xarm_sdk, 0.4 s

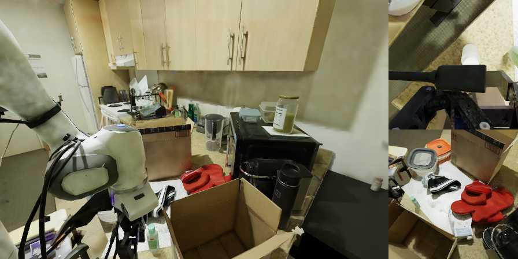R 270 -147 150, -8 -9 -99, 71 69 -12, 53. Camera 187 -458 611, 65 67 -36, 72 -70 0
arm.set_servo_cartesian([270.3, -147.2, 149.9, -173.3, 0.7, 134.1])
arm.set_gripper_position(514)

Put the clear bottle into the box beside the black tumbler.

arm.set_servo_cartesian([268.1, -151.2, 110.4, -173.0, -0.2, 133.9])
arm.set_gripper_position(507)
